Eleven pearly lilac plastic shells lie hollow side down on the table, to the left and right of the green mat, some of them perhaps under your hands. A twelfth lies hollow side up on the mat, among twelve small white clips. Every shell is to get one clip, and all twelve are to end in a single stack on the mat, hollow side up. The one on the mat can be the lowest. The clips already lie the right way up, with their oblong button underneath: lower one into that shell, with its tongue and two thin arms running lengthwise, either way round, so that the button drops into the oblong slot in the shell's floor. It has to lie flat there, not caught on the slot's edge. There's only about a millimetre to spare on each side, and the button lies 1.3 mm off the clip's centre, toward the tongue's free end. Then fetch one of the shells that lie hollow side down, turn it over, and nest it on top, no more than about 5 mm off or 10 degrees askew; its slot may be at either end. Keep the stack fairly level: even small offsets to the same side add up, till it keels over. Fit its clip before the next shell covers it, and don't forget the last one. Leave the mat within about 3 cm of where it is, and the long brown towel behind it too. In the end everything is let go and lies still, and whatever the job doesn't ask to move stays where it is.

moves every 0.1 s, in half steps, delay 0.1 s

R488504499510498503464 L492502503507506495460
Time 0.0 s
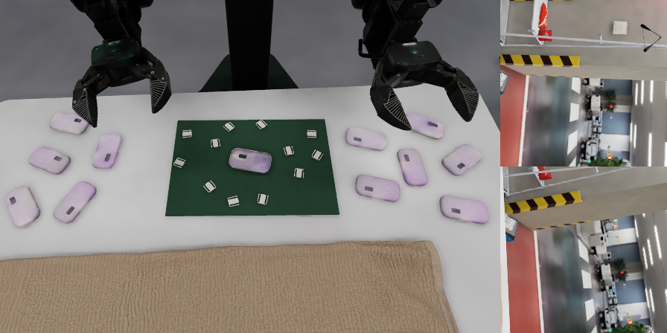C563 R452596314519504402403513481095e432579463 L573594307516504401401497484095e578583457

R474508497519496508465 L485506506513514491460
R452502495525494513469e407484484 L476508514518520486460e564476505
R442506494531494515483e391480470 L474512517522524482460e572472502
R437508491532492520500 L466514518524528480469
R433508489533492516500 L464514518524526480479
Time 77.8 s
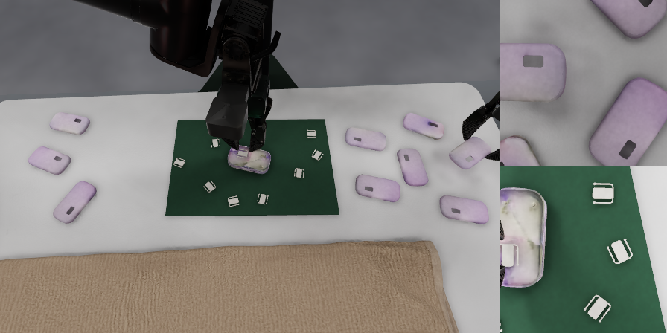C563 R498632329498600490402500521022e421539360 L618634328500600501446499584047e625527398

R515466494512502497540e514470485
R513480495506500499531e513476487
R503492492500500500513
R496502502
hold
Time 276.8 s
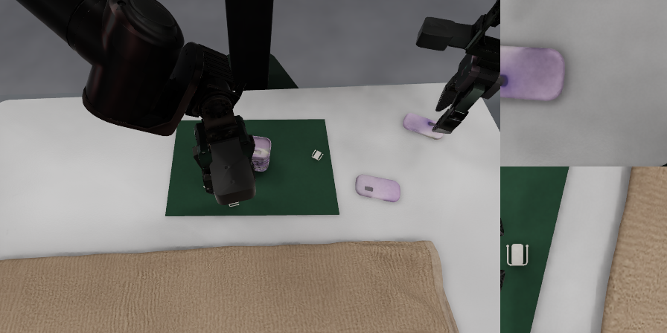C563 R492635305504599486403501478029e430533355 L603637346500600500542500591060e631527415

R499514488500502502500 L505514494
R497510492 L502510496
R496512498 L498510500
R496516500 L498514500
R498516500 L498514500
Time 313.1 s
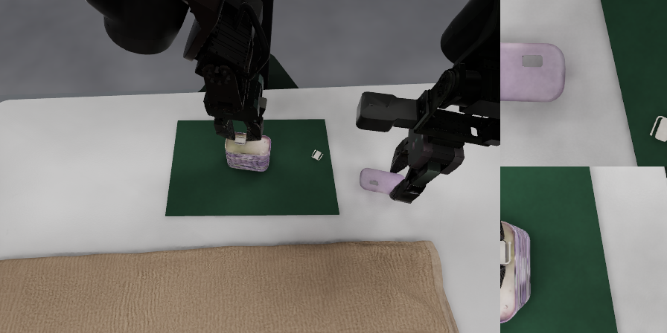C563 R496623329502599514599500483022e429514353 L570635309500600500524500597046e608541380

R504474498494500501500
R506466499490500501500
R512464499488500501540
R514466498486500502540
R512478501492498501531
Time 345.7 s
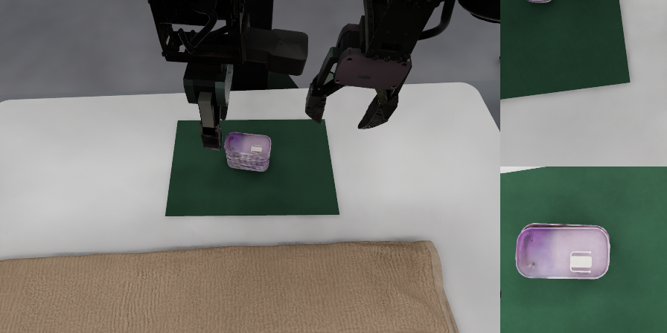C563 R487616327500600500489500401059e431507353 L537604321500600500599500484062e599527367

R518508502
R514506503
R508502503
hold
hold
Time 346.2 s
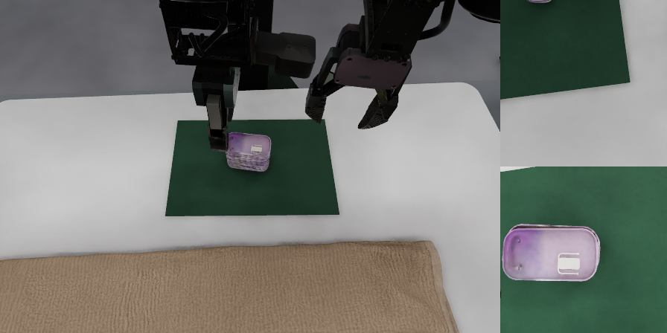C563 R490617327501600500489500401059e434509352 L537604321500600500599500484062e600526368

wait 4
R512504497498500502500 L526490501
R525510495496500502500 L554478500
R532512497496500502500 L573470498
R518508498 L549478497
R518506498498502500500 L543492497
R517506496496502500500 L542502498
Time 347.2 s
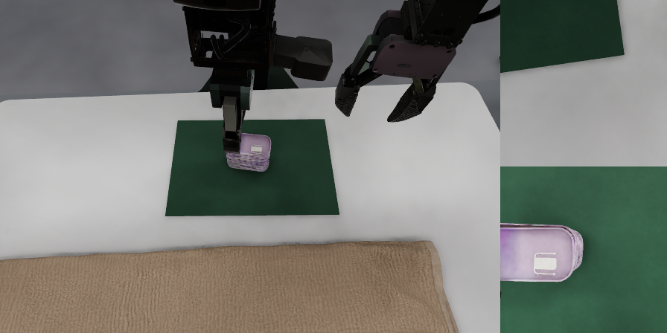C563 R495619326499600496488496401059e439511352 L549600321500600500599500483062e605524371

R518506498 L547504497
R514506499498500500500 L538502498
R512504497 L530502499
R510504501498500500500 L524504499
R508502499 L520504500
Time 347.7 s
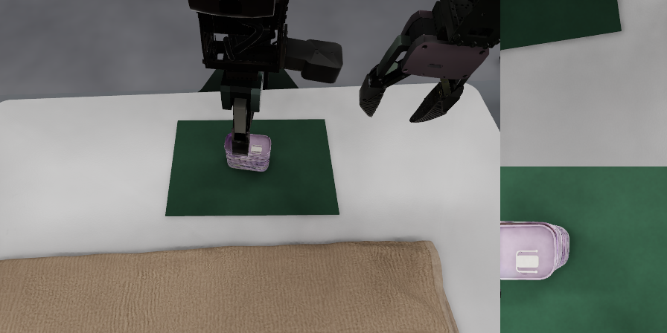C563 R499620325500600494488494401059e442513351 L557600321500600500599500483062e608524374

R504502500 L516504500
R502506500 L510502499
R500512500 L504502500
R500514498
R498512498
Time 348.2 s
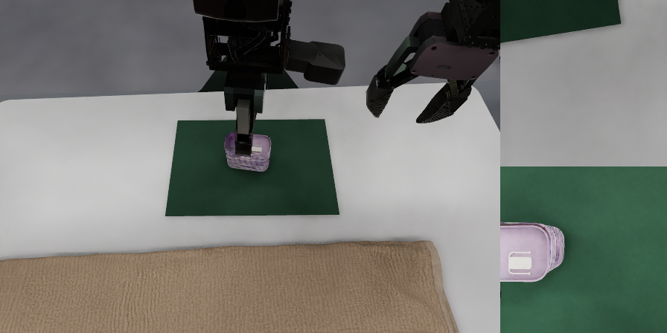C563 R499622325500600494488494401059e443514351 L559600321500600500599500484062e609524375

R500508500
R500504500
hold
R498502498500502502480
R498502498500502502480
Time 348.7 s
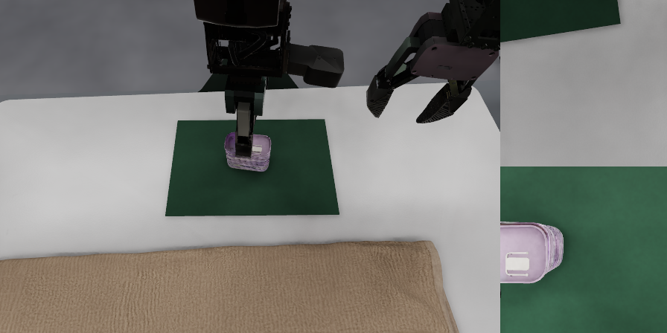C563 R499623325499600494487494401055e443514351 L559600321500600500599500484062e609524375

R500502500500500500484
R500500500500500500493
R500500500500500500493
R500500500500500500493
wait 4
R500498502
R500496502
R500496504502502500490
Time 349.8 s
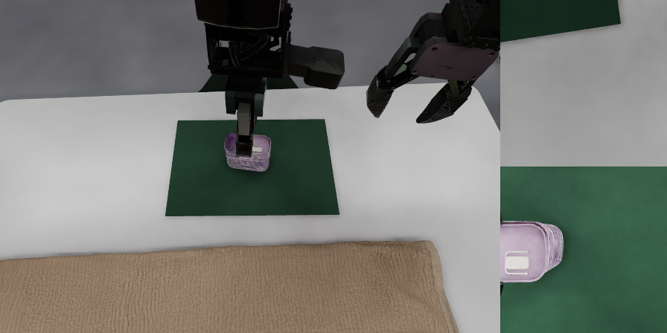C563 R499623325499600494487494401046e443515351 L559600321500600500599500484062e609524375

R501496506504506500490
R502500504
R502502500
hold
hold
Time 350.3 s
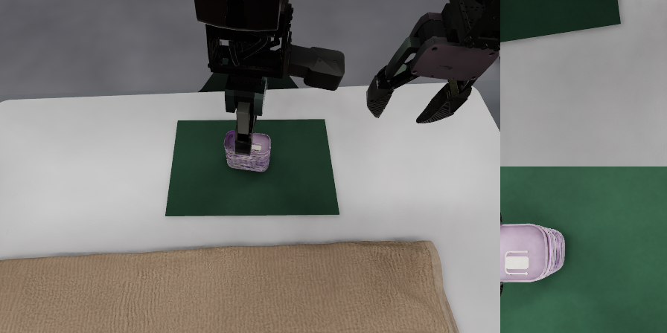C563 R499623326499600495485495401046e444515351 L559600321500600500599500484062e609524375

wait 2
R502500500500500498514
R502500500500500498514
R500500500500500500512
R502500500500500500505
hold
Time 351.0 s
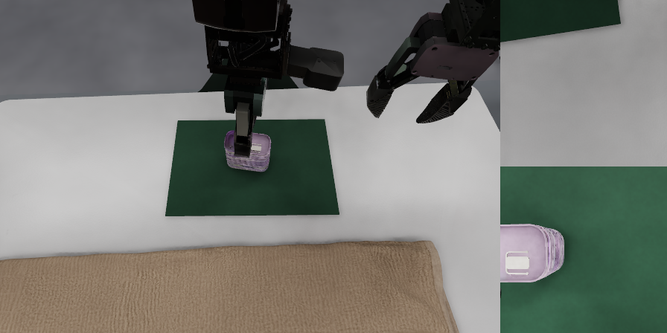C563 R499623326499600496485496401059e443515351 L559600321500600500599500484062e609524375

hold
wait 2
R500490500
R500482500
R484464500
R467452505
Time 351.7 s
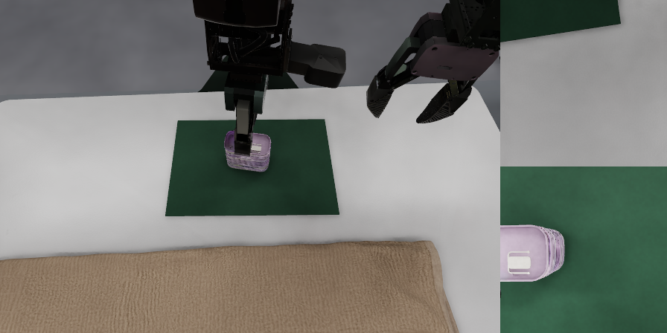C563 R498620327499600496484496401059e441513352 L559600321500600500599500484062e609524375

R449456507502500500500
R439464510
R431470509
R428476510502498500500
R428482512e435464521
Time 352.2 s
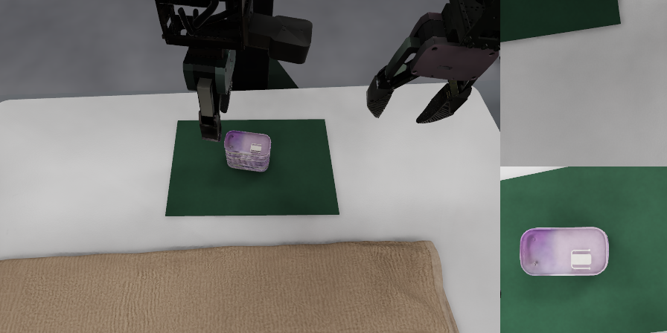C563 R484611329500600498485498401059e428506354 L559600321500600500599500484062e609524375

R432486511e441464524
R453490509502500500500
R461494506
R465498506
R463500508
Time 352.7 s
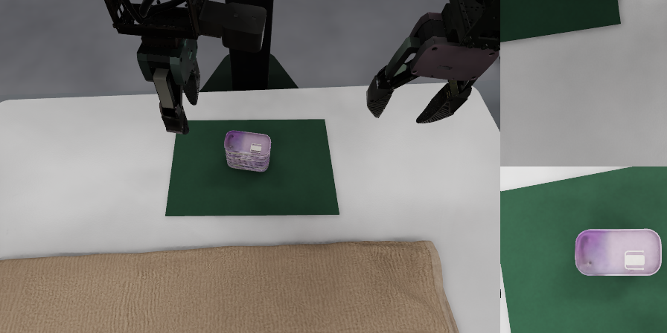C563 R471609330500600499484499401059e417501358 L559600321500600500599500484062e609524375

R471500507
R477500506
R481500504
R483500504
R483500504
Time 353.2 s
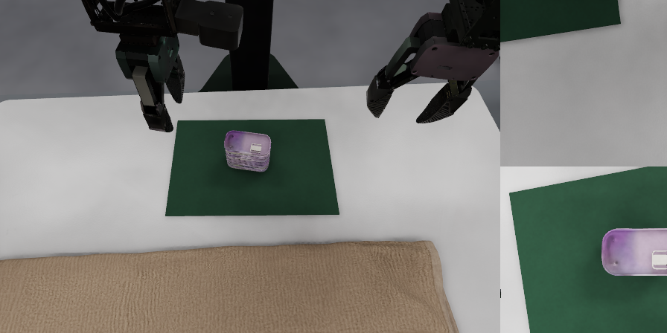C563 R466609331500600499484499401059e412500361 L559600321500600500599500484062e609524375

R485500504502500500500e491486507
R485500504e493486507
R490500503
R496500504
hold
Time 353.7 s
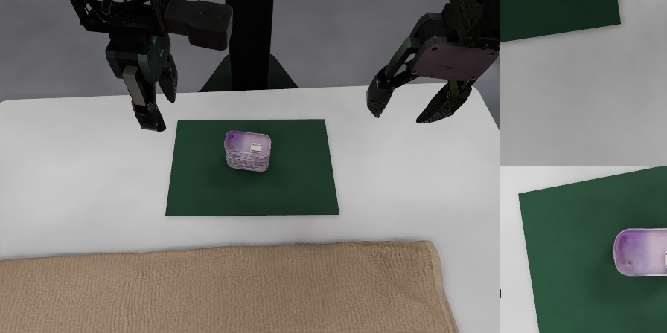C563 R464609332500600500484500401059e410499362 L559600321500600500599500484062e609524375

hold
hold
hold
hold
hold
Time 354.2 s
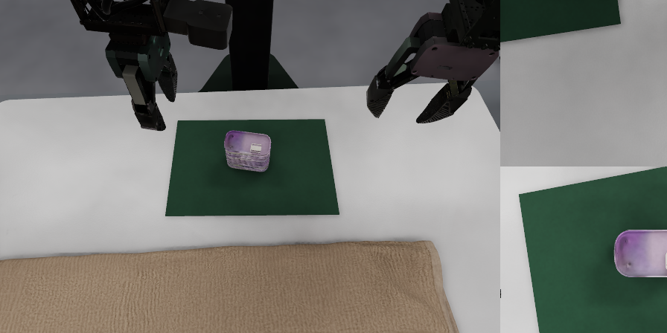C563 R464609332500600500484500401059e410499362 L559600321500600500599500484062e609524375

hold
hold
hold
hold
hold
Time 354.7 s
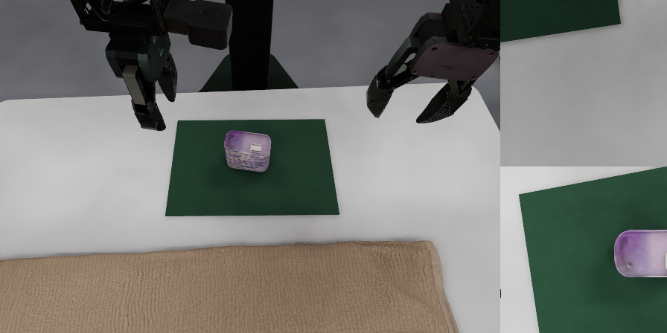C563 R464609332500600500485500401059e410499362 L559600321500600500599500484062e609524375

hold
hold
hold
